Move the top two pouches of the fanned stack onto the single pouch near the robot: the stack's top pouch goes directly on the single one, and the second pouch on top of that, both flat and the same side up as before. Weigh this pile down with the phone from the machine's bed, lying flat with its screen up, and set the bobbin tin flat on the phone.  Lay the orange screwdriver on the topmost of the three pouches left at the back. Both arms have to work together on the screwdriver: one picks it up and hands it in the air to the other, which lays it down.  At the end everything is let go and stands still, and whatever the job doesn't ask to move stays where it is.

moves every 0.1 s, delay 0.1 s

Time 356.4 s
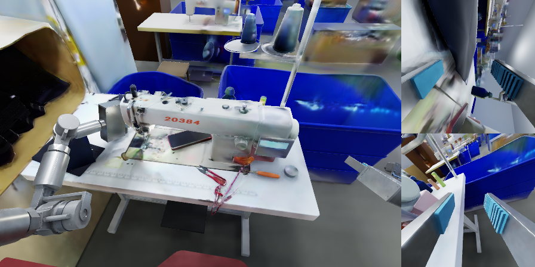C546 R614612335498540592591539485044e616618212 L432629417552534578519406529074e407606295 E509546

L515503520e503481520
L506498510e501490510
L501499502
hold
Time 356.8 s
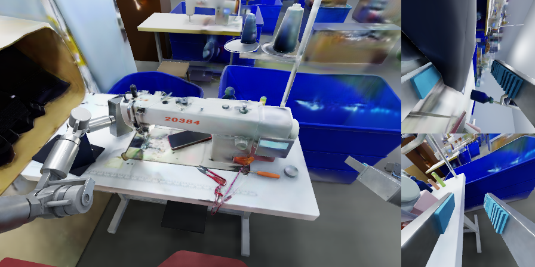C546 R614612335498540592591539485044e616618212 L437630424552534578519406528074e408600301 E509546

hold
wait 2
L500496500500501500489
L499493500501502500489
L498492499502501499484
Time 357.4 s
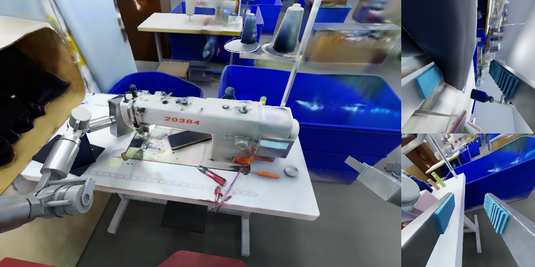C546 R614612335498540592591539485044e616618212 L438630424553534577519406528067e408600301 E509546

L498491499502500499487
L499492499501500499484
L499493499501500499487
L499493499502500499483
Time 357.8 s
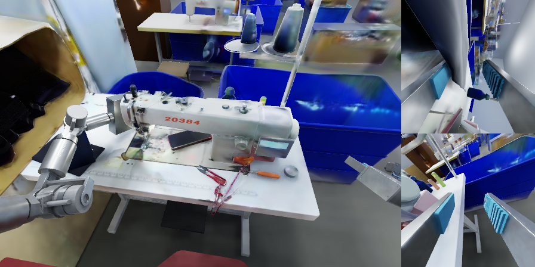C546 R614612335498540592591539485044e616618212 L438625424555531578517405525045e408600301 E509546

L498492500502500499486
L498492501501500499483
L498492501501500499486
L499493501502500499477
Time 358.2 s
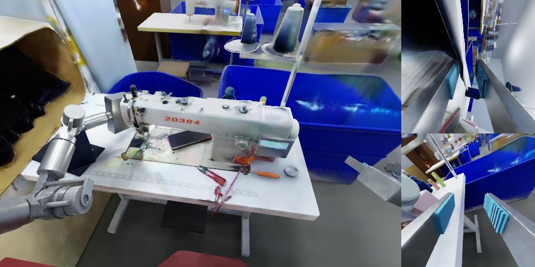C546 R614612335498540592591539485044e616618212 L437622424555529578516404524023e408601300 E509546

L499493501502500499480
L496473496503500498500
L493454490503500497500
L496473493
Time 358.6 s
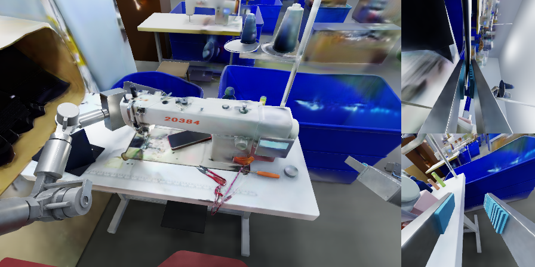C546 R614612335498540592591539485044e616618212 L436613422556524579513403520005e407602300 E509546

L499495499
L500501500
hold
hold
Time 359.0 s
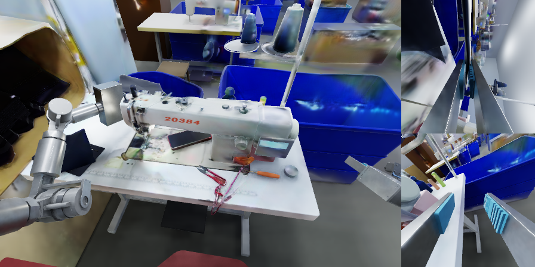C546 R614612335498540592591539485044e616618212 L434608422556522580512403519006e406602299 E509546

hold
L485503496499499500496e493503497
L448508485498497499496e473507490
L410507470497497499496e452508482
L394493457498498500496e440504477
L401477450501499503496e438499473
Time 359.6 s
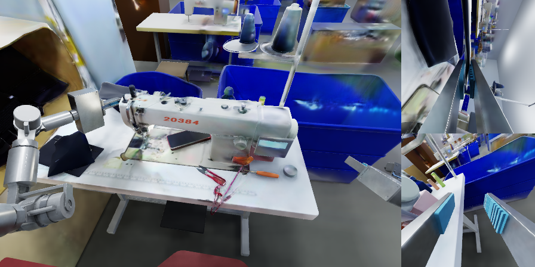C546 R614612335498540592591539485044e616618212 L408610412554525580511403523006e394604294 E509546

L425470453503501504496e449495475
L456477468503501504496e468494483
L484490488e488498493
L498498498
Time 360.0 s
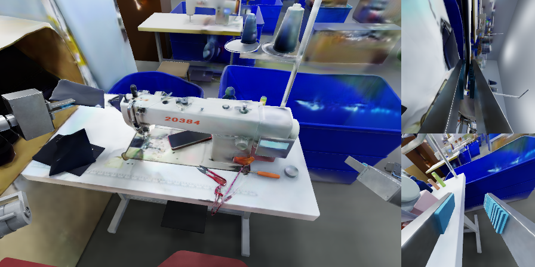C546 R614612335498540592591539485044e616618212 L380600397552524582516403519006e375603286 E509546

hold
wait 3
L501507492500501499496e502504495
L501525471499502498496e510517481
L500544446499502497496e520530464
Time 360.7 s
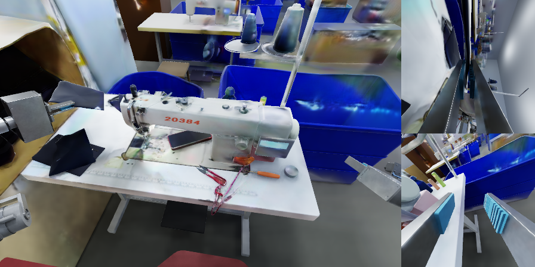C546 R614612335498540592591539485044e616618212 L381602393554524581515403519006e376605282 E509546

L497554426499500497496e526534450
L492554417498498499496e527531443
L492543423498498501496e523521449
L494526449498498501496e515511467
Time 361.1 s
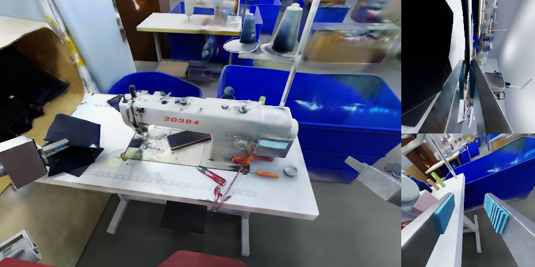C546 R614612335498540592591539485044e616618212 L379623362554525580514403521006e385617264 E509546

L498511480e506504487
L500502496
hold
hold
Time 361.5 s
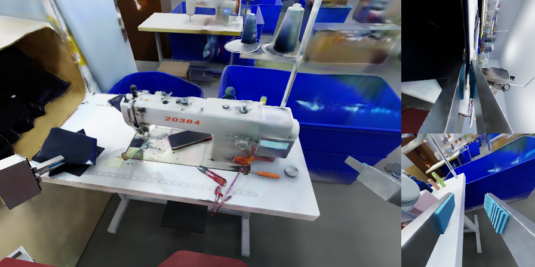C546 R614612335498540592591539485044e616618212 L378628353553526580514404522006e389620257 E509546

hold
L500499502500500500524
L501498503500500500524
L502499503499500500524
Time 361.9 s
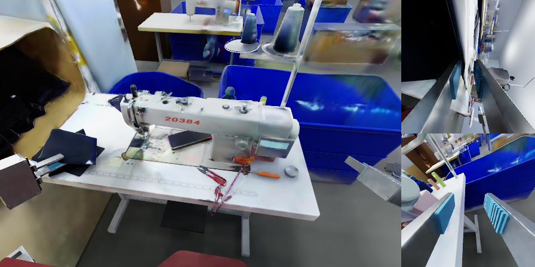C546 R614612335498540592591539485044e616618212 L378628353553526580514403522024e389620257 E509546

L501499502498500501515
L501498502496500503521
L502498503495500503517
L501499502493500505519
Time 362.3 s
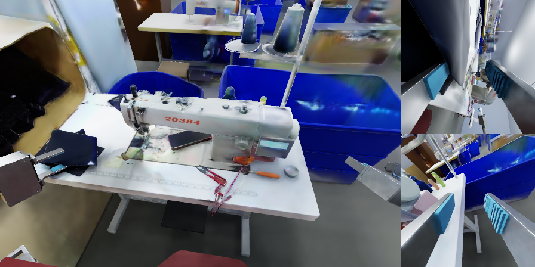C546 R614612335498540592591539485044e616618212 L379628355553531579515405527058e388619258 E509546

L500499500491500506514
L499499498491500507500
L498500496490500507500
L495500493495500504500
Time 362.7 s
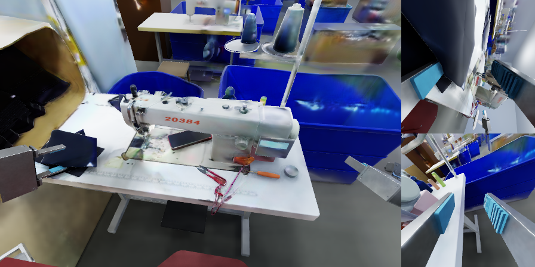C546 R614612335498540592591539485044e616618212 L379627354549545574523411539074e386618259 E509546

L493500490
L495500494
L495490492
L492480488
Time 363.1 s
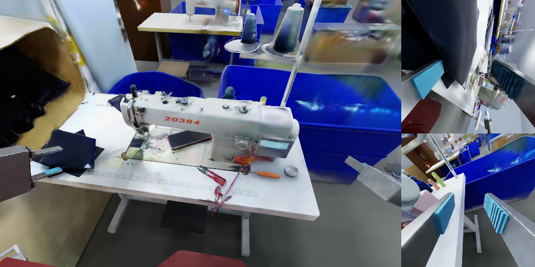C546 R614612335498540592591539485044e616618212 L377626351548548573526412541074e383617258 E509546

L492467488500500500468
L493457490500500500468
L496474495500501500489
L499494499
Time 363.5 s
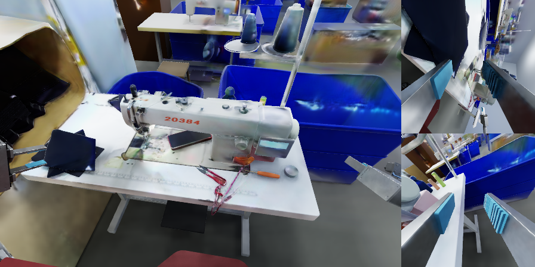C546 R614612335498540592591539485044e616618212 L374613347548549573526413541045e376615259 E509546

hold
hold
hold
L502501501e501501499
L506501503502502502500e502501498
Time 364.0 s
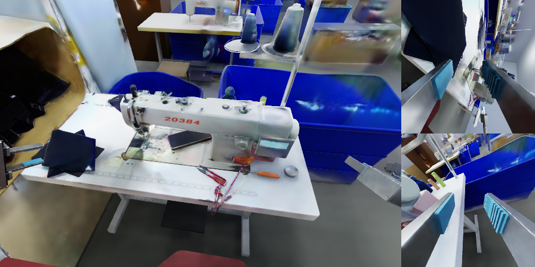C546 R614612335498540592591539485044e616618212 L374611347549549573526413541044e375614260 E509546

L512502506504505503500e502502497
L518503508506507503500e503503495
L524504510508509504500e504503493
L531505511509511505500e504504492
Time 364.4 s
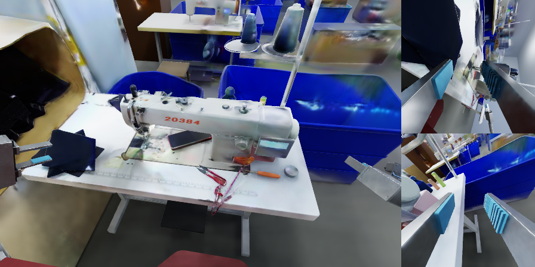C546 R614612335498540592591539485044e616618212 L379612350552546572533411532044e376615258 E509546

L537505512511511504500e505504491
L542506511513512504500e506505489
L546506509513513504500e506505489
L550505508515512503500e507505488
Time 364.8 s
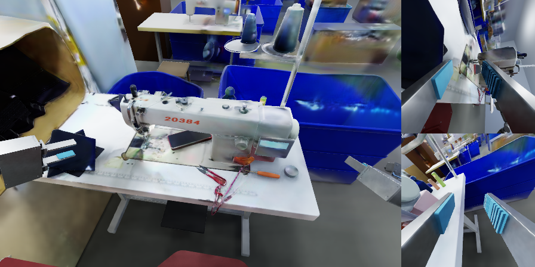C546 R614612335498540592591539485044e616618212 L396615355562537569544411508044e379617254 E509546

L554504505516511501500e508505486
L556503502516510500500e508505486
L558502500517509499500e509505485
L556500497516507498500e510505485
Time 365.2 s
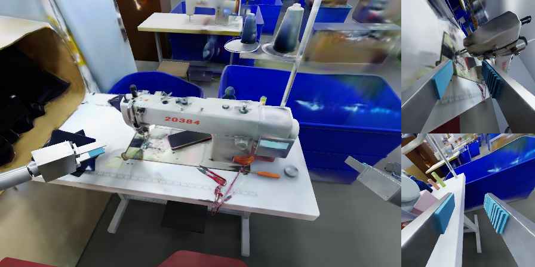C546 R614612335498540592591539485044e616618212 L417616357571524566546413482044e381618249 E509546

L555498495516504497500e511504485
L553496493515502496500e511504483
L549496491513500496500e511503484
L546495490512498496500e512503484
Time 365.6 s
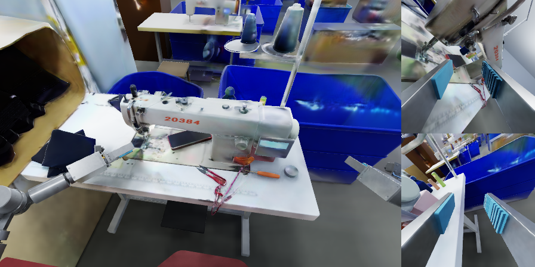C546 R614612335498540592591539485044e616618212 L444615354577502564540421455044e387621242 E509546

L541495489511496496500e512503484
L536496489509495496500e512502485
L533496489506494497500e512501485
L529497490504493498500e511501486
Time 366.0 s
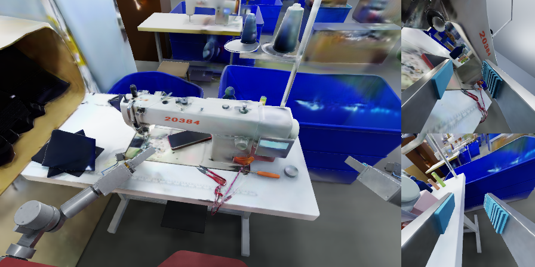C546 R614612335498540592591539485044e616618212 L461612350572488568540427445044e392622235 E509546

L525499490503493498500e511500487
L522500489501494499500e511500488
L518501490500494500500e509500489
L516502492500495500500e508500491
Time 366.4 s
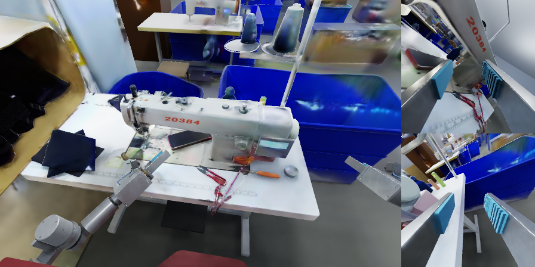C546 R614612335498540592591539485044e616618212 L471612345565484575545429446044e396622229 E509546

L514502493499496500500e508500492
L510501494499496500500e506499493
L507501495e503499495
L504501497499499500500e502500497
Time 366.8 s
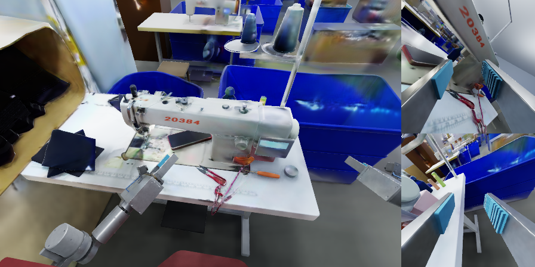C546 R614612335498540592591539485044e616618212 L476612342560484579548429449044e399622226 E509546

L502501499e500500498
hold
hold
hold
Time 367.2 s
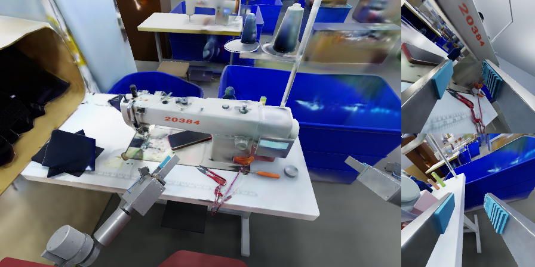C546 R614612335498540592591539485044e616618212 L477612342559485579549429450044e400622226 E509546

hold
L501500503e499501504
L503502511501498502500e500503512
L506505521502496506500e503506522
L510507531501494508500e505507532
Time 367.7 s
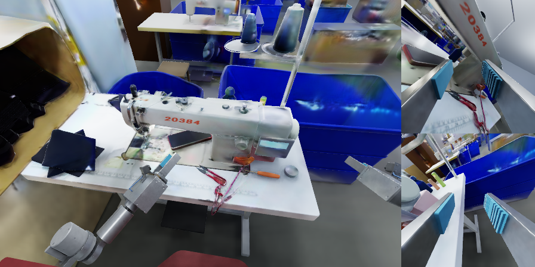C546 R614612335498540592591539485044e616618212 L478613345557486581552430451044e400623230 E509546

L513509538502493511500e508507540
L516512542501494514500e509505547
L517513543502494519500e509501552
L517515544500494520500e510497555
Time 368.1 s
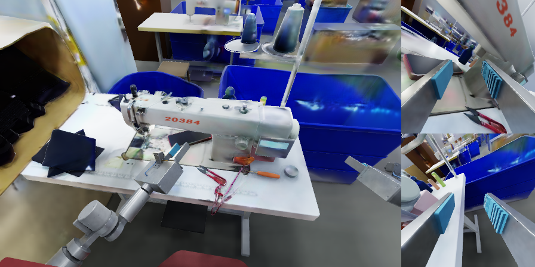C546 R614612335498540592591539485044e616618212 L484619361551495586570444455044e403625247 E509546

L515515543501495523500e510493555
L510515539500495524500e509489552
L506513535500496525500e508486548
L503510531500497523500e508485542
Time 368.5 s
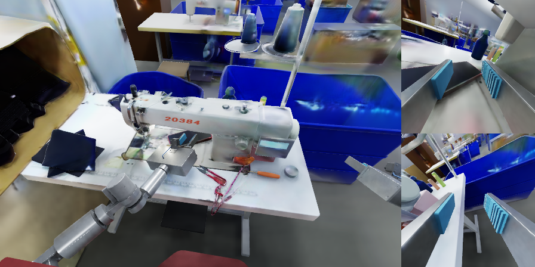C546 R614612335498540592591539485044e616618212 L489626379543512590588474461044e407622269 E509546

L498509525500497520500e506486533
L497505518500498515500e504488525
L497502511500499509500e502492515
L499500504500500503500e501497505
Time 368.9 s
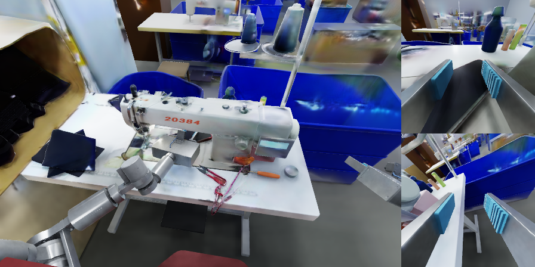C546 R614612335498540592591539485044e616618212 L489629388535522591593498464044e410617282 E509546

hold
hold
hold
hold
L501504500500499501521
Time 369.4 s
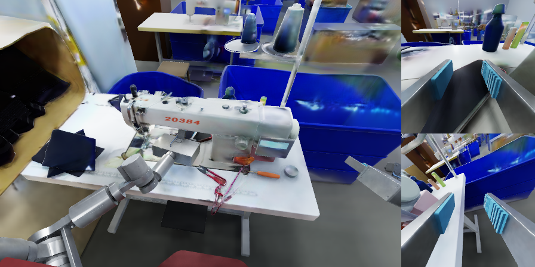C546 R614612335498540592591539485044e616618212 L489629389535523591593499464044e410616283 E509546

L501508500501499501521
L501511499501500501506
L500514499
L500512500
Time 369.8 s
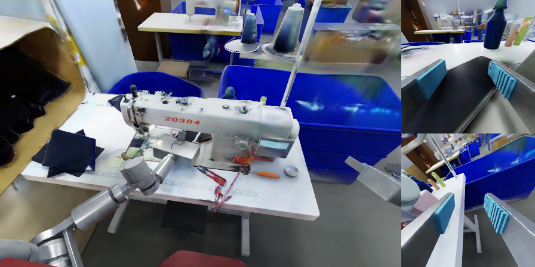C546 R614612335498540592591539485044e616618212 L489633389534522591594501465065e411617282 E509546

L500506496500497500500
L499503491500494500500
L499502490499494501500
L500501491499494500500
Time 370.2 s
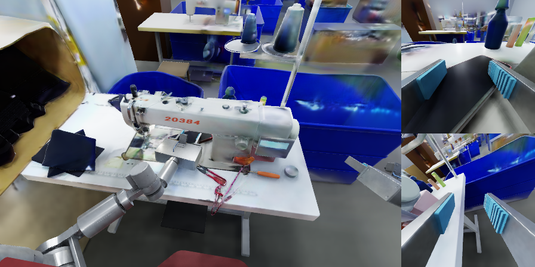C546 R614612335498540592591539485044e616618212 L489633387529521593595500470065e416618278 E509546

L500502491500495500500
L499502492500496500500e505501497
L499502493499496500500e503500501
L500501494499497500500
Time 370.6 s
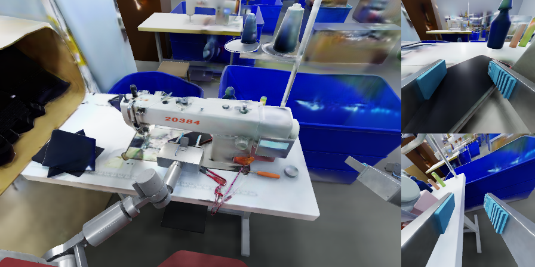C546 R614612335498540592591539485044e616618212 L489633384522521595597500477065e420619274 E509546

L500501495500497500500
L500502495
L499502495500498500500e499499504
L499502496e498498506
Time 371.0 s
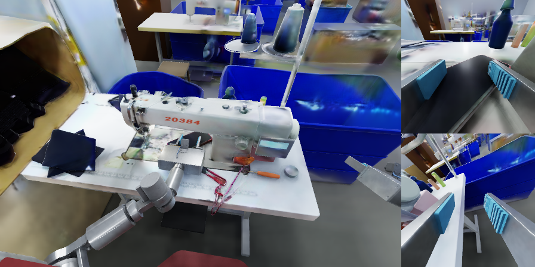C546 R614612335498540592591539485044e616618212 L489633382518521596598500481065e422619273 E509546

L500502496499498501500
L500502496
L499502495499498500500
L499502495500498500500
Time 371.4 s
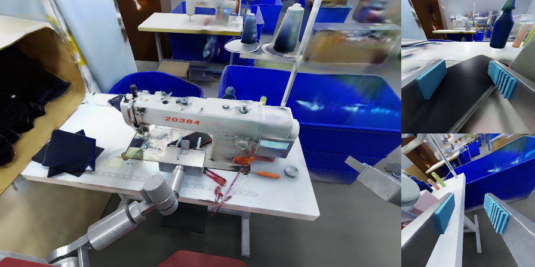C546 R614612335498540592591539485044e616618212 L489633381516521597599500484065e422619274 E509546

L500502496500498500500e498498507
L500502496e497497509
L499501496499498500500
L499502496
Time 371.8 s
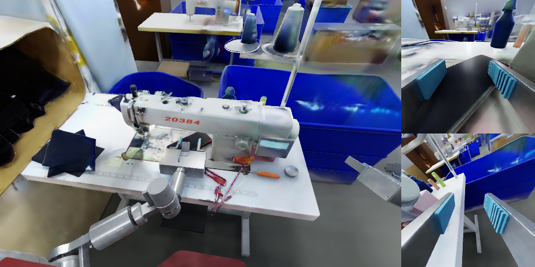C546 R614612335498540592591539485044e616618212 L488633379513521597599500487065e422619275 E509546

L500502496500498500500
L500502498
Le498499504
L500502499e497499504
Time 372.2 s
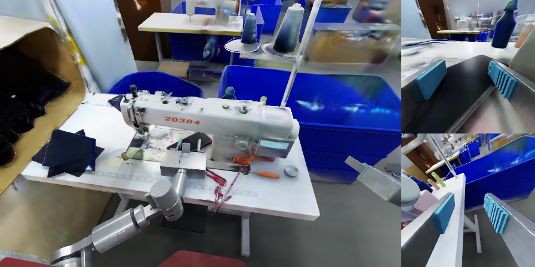C546 R614612335498540592591539485044e616618212 L488633378511520597599500489065e424619274 E509546

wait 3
L500502499
hold
L496503495
L492503490499499500500
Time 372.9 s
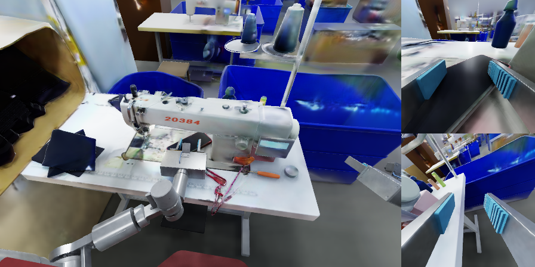C546 R614612335498540592591539485044e616618212 L488633378511520597599500489065e423619275 E509546

L491503489
L491504489499499499500
L491504490
L491504489499498500500
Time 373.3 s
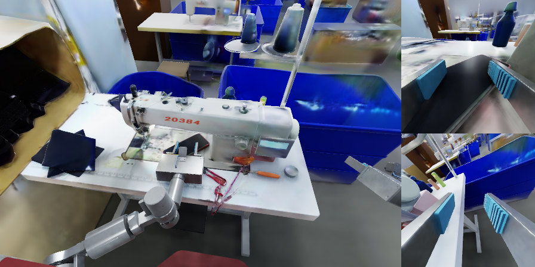C546 R614612335498540592591539485044e616618212 L485633373510520597599500490065e420621272 E509546

L491503489
L490503488
L490503488499498500500
L492504490e499504486
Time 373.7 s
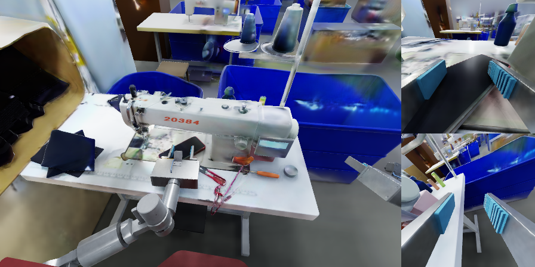C546 R614612335498540592591539485044e616618212 L481633369508521598600500492065e417622268 E509546

L492503490
L491503489
L490503488499499499500
L490503488e497503483
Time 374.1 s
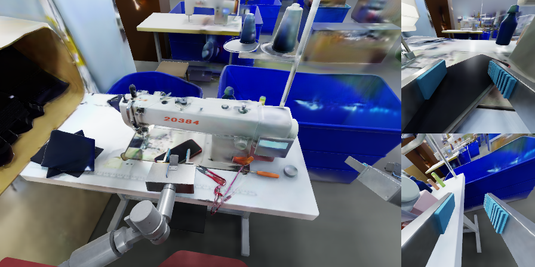C546 R614612335498540592591539485044e616618212 L477633365507521598600500493065e415624263 E509546

L492504490499498500500e499503483
L493503490
L492502488
L491503488
